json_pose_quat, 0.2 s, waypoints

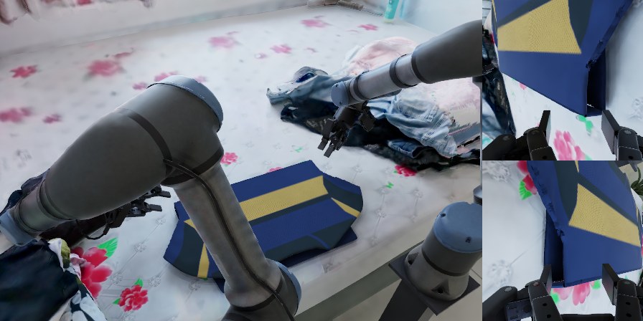R 486 -306 87, -28 77 -58, 0 60 80, 52. L 526 262 85, -6 -82 -57, 7 57 -82, 52. Camera -208 392 866, 66 -36 -66, -47 -88 0
{"right": {"position": [0.486, -0.306, 0.087], "rotation": [0.127, 0.065, -0.886, -0.442], "gripper": 0.052}, "left": {"position": [0.526, 0.262, 0.085], "rotation": [0.009, -0.047, -0.885, 0.463], "gripper": 0.052}}

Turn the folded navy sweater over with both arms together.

{"right": {"position": [0.487, -0.309, 0.098], "rotation": [0.125, 0.064, -0.887, -0.440]}, "left": {"position": [0.527, 0.264, 0.097], "rotation": [0.007, -0.048, -0.886, 0.461]}}
